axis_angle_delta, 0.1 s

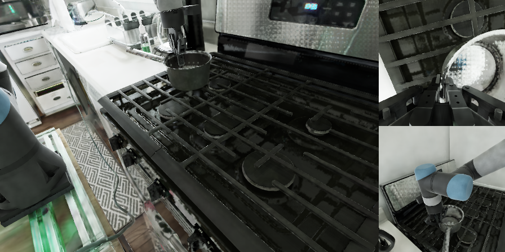R 528 120 127, -4 -11 -99, -24 -96 12, 5. Camera 133 -502 396, 42 67 -61, 79 -60 -12

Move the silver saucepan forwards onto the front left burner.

position: -0.4 -0.1 2.4; rotation: -0.07 -0.99 -0.11 0.3; gripper: 0.0
